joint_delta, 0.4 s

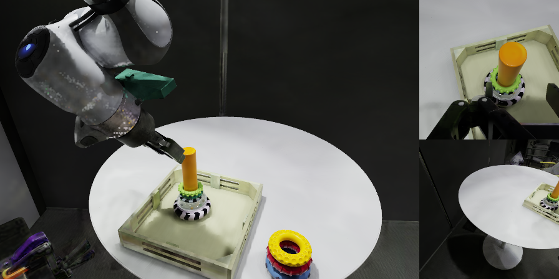R joints 61 -11 -63 -143 150 183 18, 482 -40 216, 64 8 -77, 13 -99 1, 65. Camera 175 -487 548, 61 63 -48, 72 -70 0

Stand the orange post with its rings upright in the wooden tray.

R513490486502496507494499
